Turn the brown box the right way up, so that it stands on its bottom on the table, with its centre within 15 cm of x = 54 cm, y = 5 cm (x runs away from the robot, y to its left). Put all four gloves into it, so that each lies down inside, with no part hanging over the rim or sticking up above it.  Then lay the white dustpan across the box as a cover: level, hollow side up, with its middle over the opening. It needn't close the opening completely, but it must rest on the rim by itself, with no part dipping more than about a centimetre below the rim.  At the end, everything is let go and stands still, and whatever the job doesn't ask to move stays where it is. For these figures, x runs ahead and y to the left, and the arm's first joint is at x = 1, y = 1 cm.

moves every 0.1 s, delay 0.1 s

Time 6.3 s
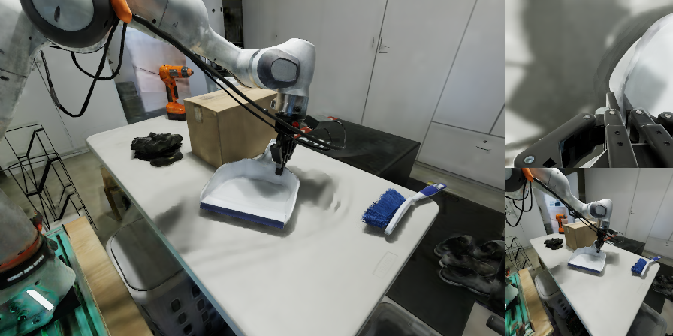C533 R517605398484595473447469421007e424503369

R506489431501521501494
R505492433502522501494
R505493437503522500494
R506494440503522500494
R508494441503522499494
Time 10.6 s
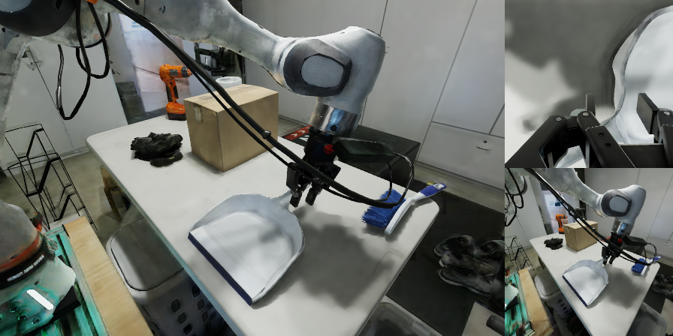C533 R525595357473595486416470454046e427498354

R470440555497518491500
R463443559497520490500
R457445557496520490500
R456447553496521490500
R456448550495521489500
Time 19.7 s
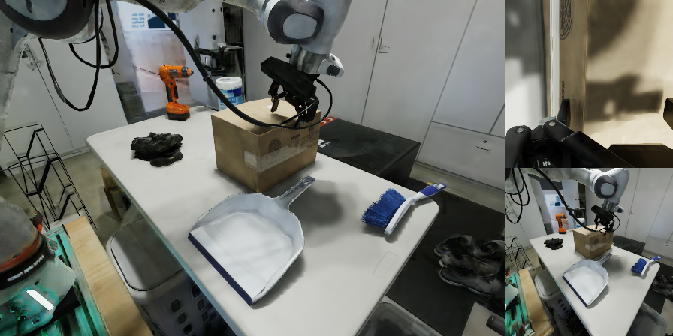C533 R520573420477594525433466566089e423498361

R488454510481497472500
R479465516480497470500
R472482519480496469500
R470495520480496469500
R469501520481496469500
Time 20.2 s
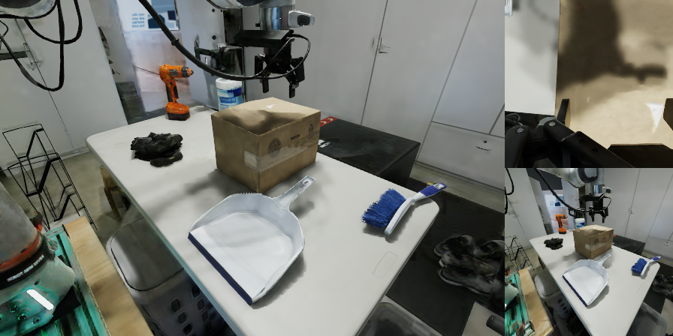C533 R516557427509600501425506566089e409488363

R470501520482495469500
R471499520482494469500
R472497521483494469500
R472495522483494469500
R473494524483493470500
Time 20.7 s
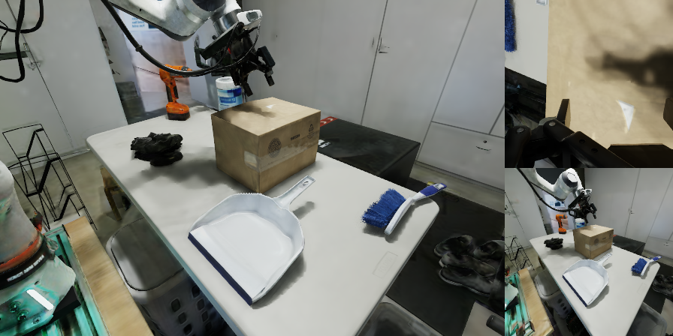C533 R505557437545586477432550554089e396483364

R473494526483493470500
R473493525482494470500
R474495526482494469500
R476498528481494469500
R480509528481494469486
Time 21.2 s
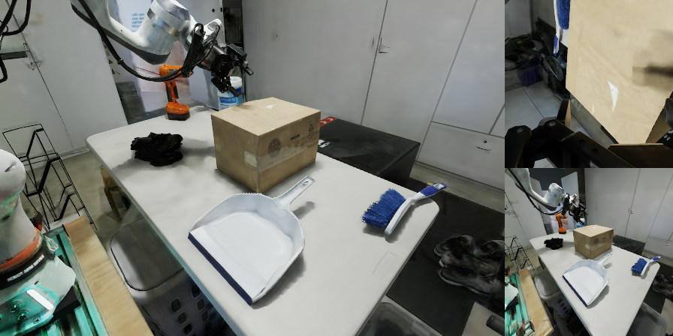C533 R493554446574557464453582534089e388484370

R483518527481494469486
R487530525481493469488
R490538523480493469500
R493535520484494474500
R496529517487494478500
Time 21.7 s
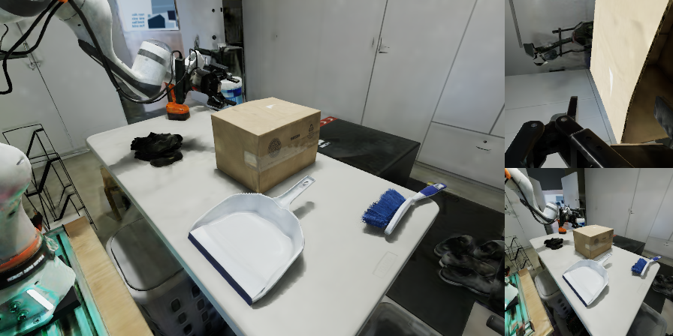C533 R486562453590518460484598509075e384492383

R499515514492495486500
R502502512496496491500
R503494511499497495500
R503491511500497497500
R502493510500497497500
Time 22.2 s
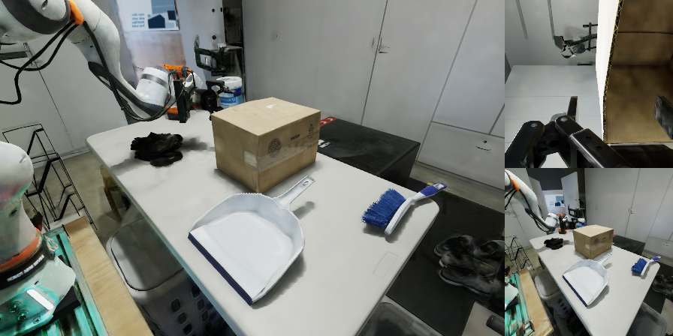C533 R485569455592502461498600500075e382500391

R501496510500497498500
R500498508
R500500505
R500502503
R501503502
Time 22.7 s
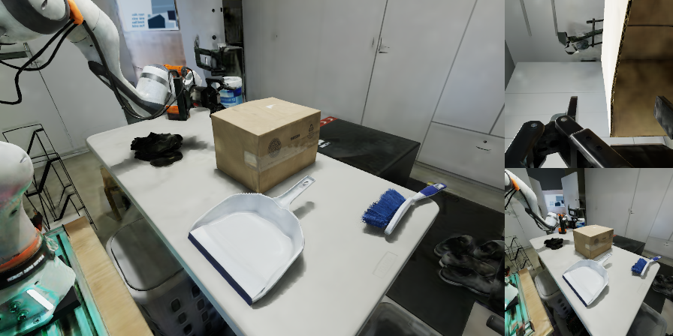C533 R485567457593500463499600500075e382500391

R501503501
R501503501
R501502501
hold
hold
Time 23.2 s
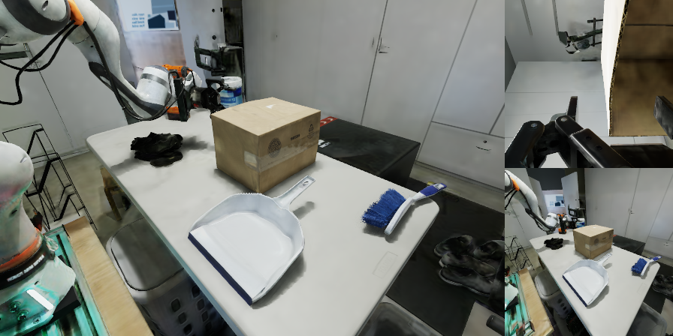C533 R485568457593500463500600500075e382500392

hold
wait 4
R507500491
R515501483
R523501474
R528502466
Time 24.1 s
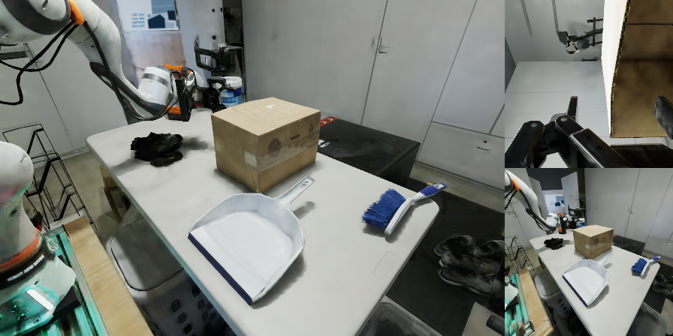C533 R487567456593500463500600500075e383500392

R524502467
R517501471
R506499479500499502460
R499498487501499502460
R495497491501499502460
